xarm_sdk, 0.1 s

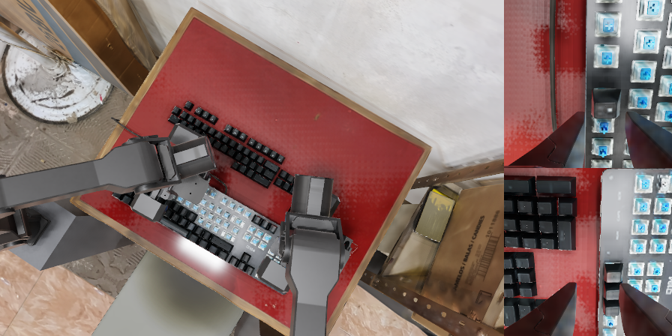R 295 -171 124, 4 3 -100, -100 -2 -4, 23. L 268 92 61, 6 1 -100, -100 -6 -6, 21. Camera 292 -84 890, 8 6 -99, 53 -85 0
right.set_servo_cartesian([295.0, -171.4, 123.7, -177.6, 1.6, -88.6])
right.set_gripper_position(222)
left.set_servo_cartesian([267.5, 91.7, 61.0, -176.7, 0.2, -86.5])
left.set_gripper_position(208)

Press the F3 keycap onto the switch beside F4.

right.set_servo_cartesian([295.2, -171.6, 123.7, -177.6, 1.6, -88.5])
right.set_gripper_position(223)
left.set_servo_cartesian([278.8, 89.3, 61.1, -176.7, 0.2, -86.8])
left.set_gripper_position(221)
